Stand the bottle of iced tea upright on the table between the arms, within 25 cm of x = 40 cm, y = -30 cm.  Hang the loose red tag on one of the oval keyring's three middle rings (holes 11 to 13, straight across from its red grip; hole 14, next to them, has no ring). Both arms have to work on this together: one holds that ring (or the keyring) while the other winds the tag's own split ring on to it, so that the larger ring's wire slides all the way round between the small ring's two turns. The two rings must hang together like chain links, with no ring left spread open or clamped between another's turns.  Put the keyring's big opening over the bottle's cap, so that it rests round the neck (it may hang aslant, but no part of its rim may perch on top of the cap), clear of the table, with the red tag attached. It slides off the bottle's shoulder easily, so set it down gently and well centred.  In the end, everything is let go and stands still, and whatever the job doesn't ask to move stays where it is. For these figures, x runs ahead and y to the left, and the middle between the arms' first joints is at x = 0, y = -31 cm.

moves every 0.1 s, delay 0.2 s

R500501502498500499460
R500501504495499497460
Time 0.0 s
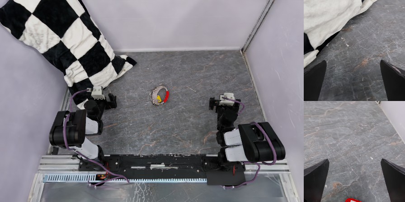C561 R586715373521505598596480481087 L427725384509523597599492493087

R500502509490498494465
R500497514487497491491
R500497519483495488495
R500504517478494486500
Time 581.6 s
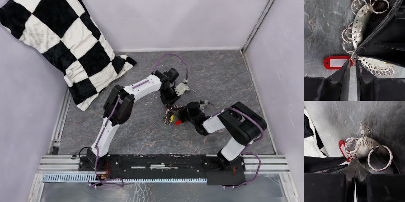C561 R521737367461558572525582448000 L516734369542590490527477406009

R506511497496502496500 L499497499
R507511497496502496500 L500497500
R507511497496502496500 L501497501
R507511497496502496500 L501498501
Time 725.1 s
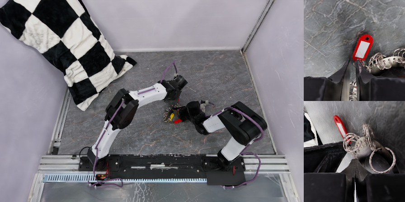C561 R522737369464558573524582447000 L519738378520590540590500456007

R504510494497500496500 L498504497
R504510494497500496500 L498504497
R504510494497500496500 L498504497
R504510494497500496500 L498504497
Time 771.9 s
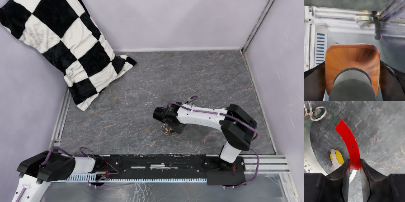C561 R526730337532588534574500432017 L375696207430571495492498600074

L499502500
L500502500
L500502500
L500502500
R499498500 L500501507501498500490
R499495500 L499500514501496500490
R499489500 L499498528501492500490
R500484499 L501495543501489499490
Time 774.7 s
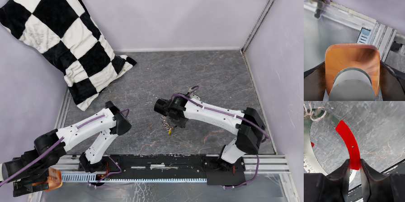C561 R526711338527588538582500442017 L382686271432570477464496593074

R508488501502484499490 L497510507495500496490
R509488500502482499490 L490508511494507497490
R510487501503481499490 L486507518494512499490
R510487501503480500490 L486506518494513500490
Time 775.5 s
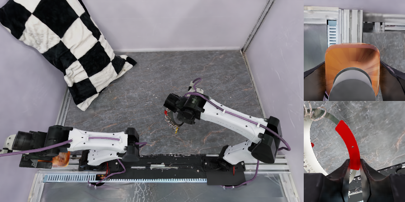C561 R531701339514587548595502468017 L383687294431572504501495600074

R504489500502479501490 L492506524494516502490
R502490499501478502490 L494506524494516503490
R501490498501478502490 L495506525494517503490
R500490498501478502490 L497506525494517503490
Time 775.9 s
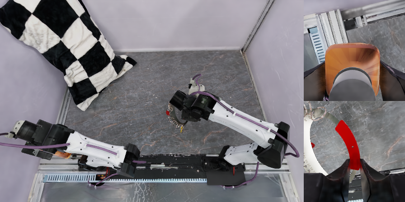C561 R534697340507585552599501484017 L385687305434572523528495596074

R498490498501477502490 L499505526495517504490
R498490498501477503490 L500506528495518504490
R498489499501477503490 L501506530495519505490
R497488499501477504490 L500507533496518505490
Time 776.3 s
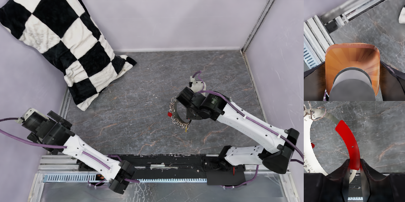C561 R537693340500585553600501500017 L390687315443572540553495585074

R496488499501476504490 L500507536496518505490
R494486499502476505490 L499507540497518506490
R493484500503476505490 L497506544498518507490
R490486500503481506490 L490504534500510508490
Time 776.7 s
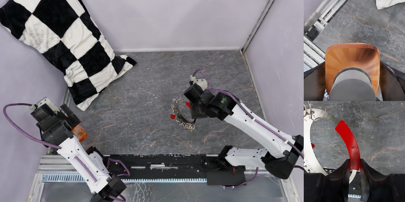C561 R540690340492585552599499516017 L398688325458574553575495566074

R489484501504481507490 L493503535501510509490
R489481502504480507490 L498503537502512509490
R489481503504483508490 L497503532502509509490
R489479503505483508490 L502504536502511508490
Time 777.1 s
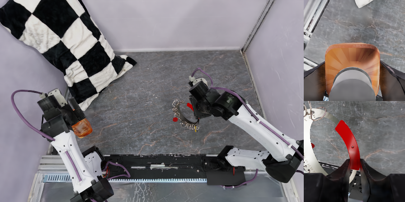C561 R542689339486586549595498530017 L403690334471575559587495549074

R489480501505482508490 L505504537502511508490
R489482501504484508490 L503504534502509508490
R490482501504485507490 L509504536503511508490
R490483500504485507490 L511503536504510508490
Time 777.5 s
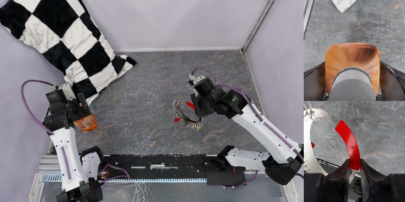C561 R542686340479585548591500540017 L410691342483576563595495531074

R490485499504486507490 L510503535504509508490
R490487498503488507490 L515503536504511508490
R490487498503489506490 L516503537505510508490
R490487498503491506490 L517502536506510507490
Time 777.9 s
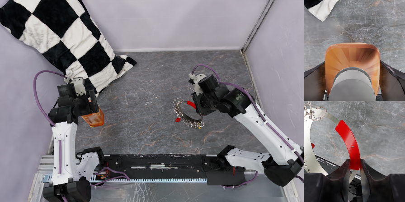C561 R543684341475585547588500548017 L419692349496576565599494513074

R490488499503492507490 L522501537507510507490
R490489499503493507490 L524500537507510507490
R490490499503494507490 L527499537508511506490
R489490499503494506490 L530498535508511506490
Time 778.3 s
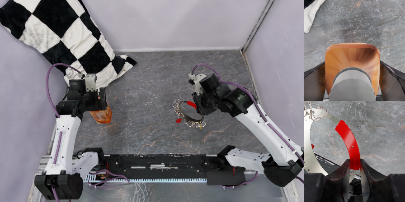C561 R543683341473585546586500551017 L429694355507577564600494495074

R489490499503495506490 L531495534509510506490
R490491500503496506490 L535492533510510505490
R492492502503497505490 L523489531511506504490
R494494503502498504490 L523488529512505504490
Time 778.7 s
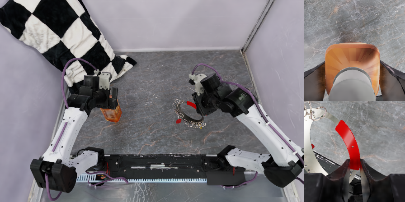C561 R543682340470584545585501553017 L441698358519578559597494476074

R495497504502499502490 L526489527512505503490
R497498503 L535490527511508504490
R498500502 L531491526511506503490
R500501502 L531490524511505503490
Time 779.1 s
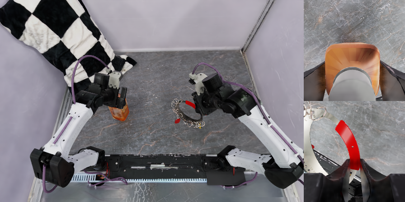C561 R541681340466582546583504555017 L452698360527578557593494464074

R501501501 L532489522512505502490
L538489520512507502490
L533489521512505501490
L533493520512505501490
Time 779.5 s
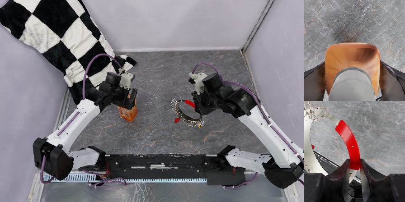C561 R541680340465581547583504555017 L463699360534578552587494451074

L534495519511505500490
L536497518511505500490
L538501518511505500490
L534502518512504499490
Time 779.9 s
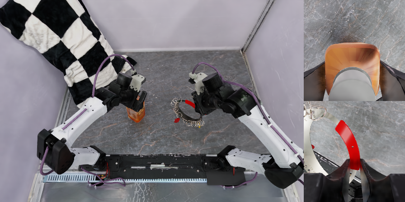C561 R541680340465581547583504555017 L474701359541578547580494441074

L528502520512502499490
L520499521512499498490
L514502521511498499490
L510505519510497499490
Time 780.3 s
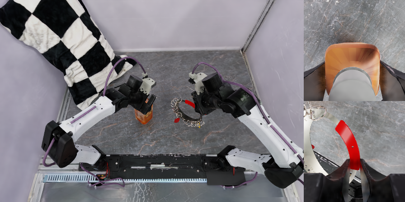C561 R541681341466582546583504555017 L484705358545578543574494433074

L508509518510496500490
L507511516509497501490
L505512515508496501490
L503511515508496501490
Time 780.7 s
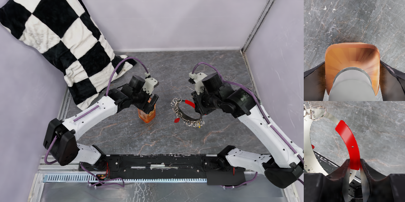C561 R541681341466582546583504555017 L487706360548576544573495431074

L502511516509495501490
L502509515509496501490
L502508515509496501490
L500509514508495501490
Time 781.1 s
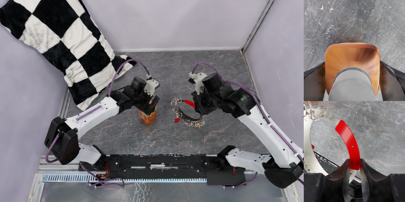C561 R541681341466582547583503555017 L488708360548576544572495431074

L499509514507495502490
L498509513507495502490
L498509512506495503490
L498509512506495503490
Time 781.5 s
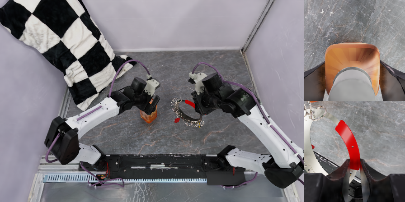C561 R541681341466582547583503555017 L488708360549574545572495430074

L498509512506495503490
L497508511506495503490
L495508510504495503490
L493508508503495504490
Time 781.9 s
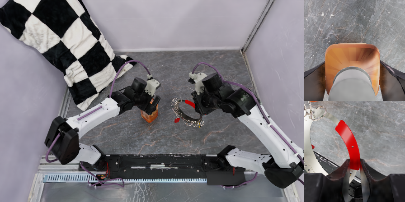C561 R541681341466582547583503555017 L490708361550573547572496430074

L492508505501496504490
L491508502500496504490
L491507499498497504490
L492507498498498504490
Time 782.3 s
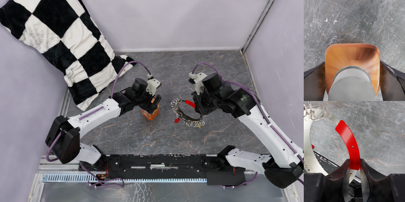C561 R541681340466582546583503555017 L490709363550570551573499431074

L492507497497499504490
L493507496498499504490
L493507496498499504490
L493507496498499504490
L493507496498499504490
L493507496498499504490
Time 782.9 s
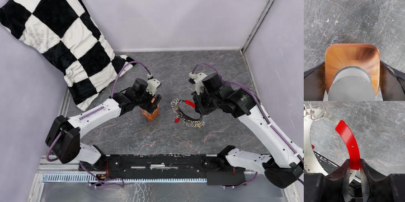C561 R541681340466582546583504555017 L490709364549570552573499432074

L493507496498499503490
L494506497498500503490
L494506497498500503490
L494506497498500503490
L494506497498500503490
L494506497498500503490
L494506497498500503490
L494506497498500503490
L494506497498500503490
L494506497498500503490
L495505497498500503490
L495505497498500503490
L496505498
L497505498
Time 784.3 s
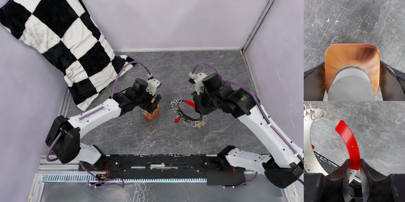C561 R541681340466582546583504555017 L490709364548570552574499433074

L497504498
L497504498
L497505498
L497504498
L497504498
L497505497
L497504498
L497504498
L497504498498500502514
L497505497498500502513
L497504498498500502513
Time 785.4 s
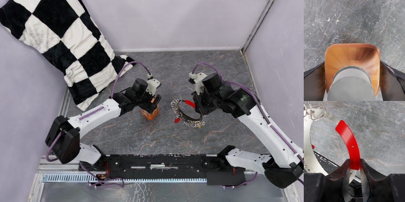C561 R541681340466582546583504555017 L490709364548570552574500433074

L509495503501501495500
L518485508504502490500
L519484509504502490500
L519484509504502490500
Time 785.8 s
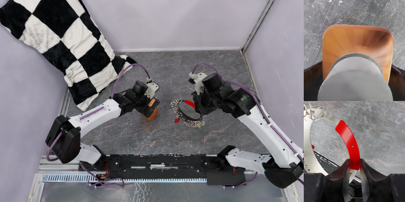C561 R541681340466582546583504555017 L484714361539578549575504434087

L518484509505501490500
L518484509505501491500
L515481507505501492500
L510481502504501493500
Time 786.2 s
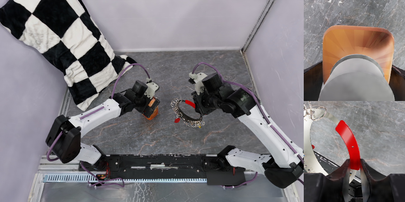C561 R541681340466582546583504555017 L484714361540578549575503433087

L503477495503501495500
L496473488502501496500
L489464482502500496500
L482460476501500497500
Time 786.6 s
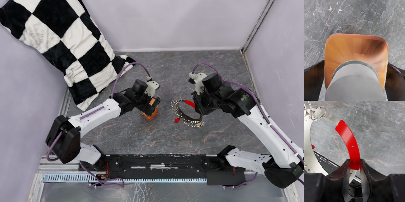C561 R541681340466582546583504555017 L486711362543575550574502433087

R497500501 L473463476501497498500
R495499502 L465470477500494499500
R490498505 L456481482500489499500
R486496507 L450489486500485500500
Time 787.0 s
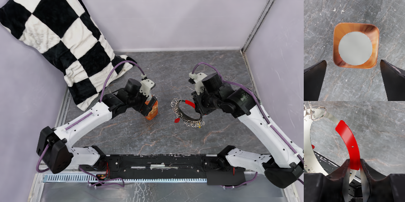C561 R541681340466582546583504555017 L482700358546571554575502434087

R487494507 L455498489500485501500
R485493509 L454506490499484502500
R482491511 L452510492499482502500
R481490512502501502490 L451510493499482502500
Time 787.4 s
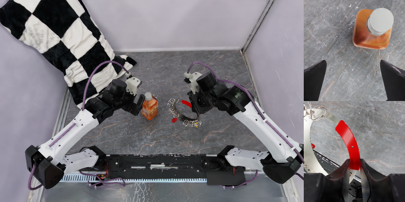C561 R537681341467583544583504556017 L470693356542566562583501444087

R477490513502501502490 L449507494500481501500
R475490515502502502490 L450505494501481501500
R474489515503502502490 L452506494501482501500
R472489516503502502490 L452507493500482501500
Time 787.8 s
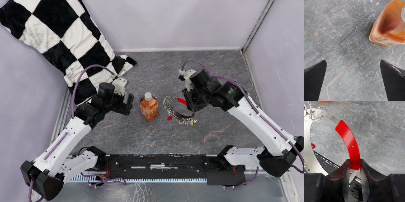C561 R531680344467584544583504556017 L456692356531564570591501459087

R473490516503502502490 L452507493500482500500
R474489515503502502490 L455508494500483500500
R472489517503502502490 L456509493500484500500
R469490518503502502490 L459508493500485500500
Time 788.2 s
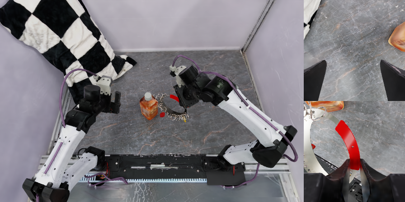C561 R523678347467584544583504556017 L441691356515560578598501480087

R468491520502502501490 L467508493499489500500
R469493520 L476508494499493500500
R473495520 L490509494
R477497518 L498510494
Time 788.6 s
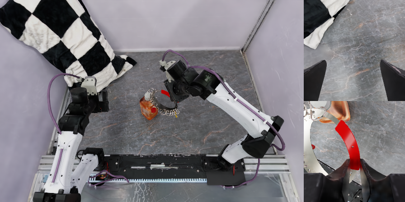C561 R513676352466583545583504556017 L427690356500558582600501499087

R481499517 L503509495498503500500
R484500516 L503509495498502500500
R489500511 L502509495
R492500509 L502507496
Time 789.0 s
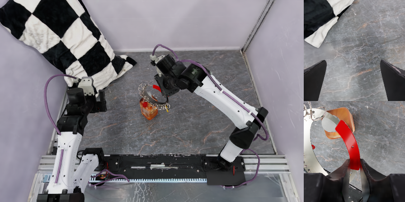C561 R504675358466582545583504555017 L425691356499558582600500501087

R493499508 L502504497
R493499508 L501503498
R495500506 L500502498
R496500505 L500502499
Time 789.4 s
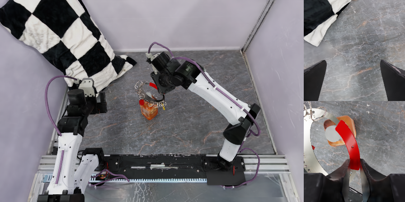C561 R501676361466582545583504555017 L425692355499558581600500501087

R496499506
R495498506
R496499506
R497500505
